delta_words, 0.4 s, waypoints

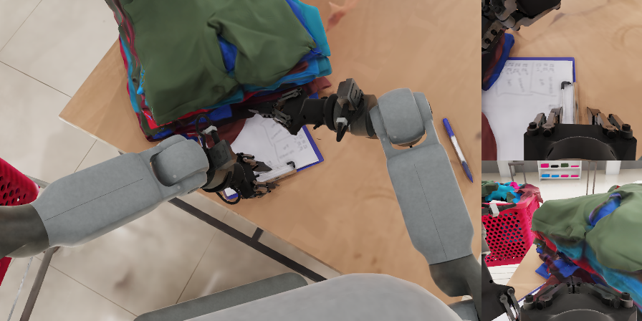R 22 919 464, -84 47 27, 30 0 95, 0. L 67 1023 353, 62 75 22, 37 -4 -93, 41. Camera 1039, 0 93 36, 100 0 0

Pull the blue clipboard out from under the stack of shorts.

R right 0 L right 12 down 8 near 34 tipnear 1 cw 1 tipright 1 close 1
